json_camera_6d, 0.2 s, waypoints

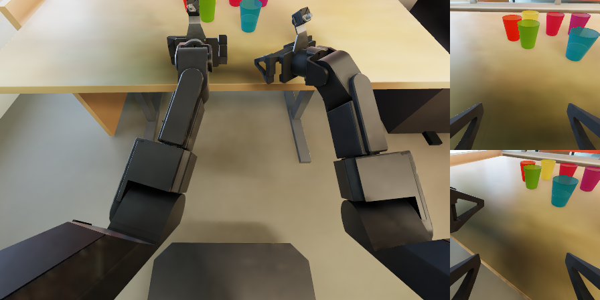R 126 -249 528, -53 -50 69, 82 -49 28, 99. L -69 -291 555, -3 -63 78, 100 -3 1, 99. Base. Camera 414, 0 -51 -86
{"right": {"position": [0.126, -0.249, 0.528], "rotation": [-0.196, -0.717, -0.669, 0.824, -0.490, 0.283], "gripper": 0.099}, "left": {"position": [-0.069, -0.291, 0.555], "rotation": [-0.015, -0.779, -0.627, 0.999, -0.029, 0.013], "gripper": 0.099}, "base": [0.000, 0.000, 0.000]}

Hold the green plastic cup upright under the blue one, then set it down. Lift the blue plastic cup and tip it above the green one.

{"right": {"position": [0.126, -0.249, 0.528], "rotation": [-0.196, -0.716, -0.670, 0.824, -0.490, 0.283], "gripper": 0.099}, "left": {"position": [-0.070, -0.291, 0.556], "rotation": [-0.015, -0.779, -0.627, 0.999, -0.029, 0.013], "gripper": 0.099}, "base": [0.001, 0.000, 0.000]}
